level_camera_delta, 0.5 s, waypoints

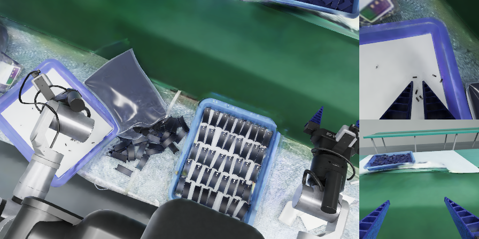R 453 1019 256, 37 24 89, 92 1 -39, 103. L -375 1121 339, -36 80 49, 81 0 59, 19. Camera 1155, 0 97 24, 100 0 0

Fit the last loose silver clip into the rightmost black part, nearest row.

R500500500 L492519505500498499501
